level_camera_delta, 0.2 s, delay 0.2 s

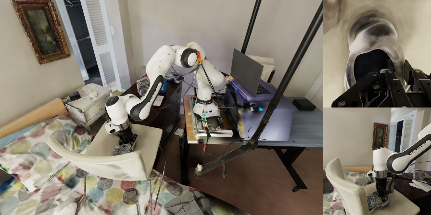R -197 781 632, 13 99 4, 95 -11 -30, 15. Camera 902, 0 62 79, 100 0 0

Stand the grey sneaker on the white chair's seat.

R501499500500499500527
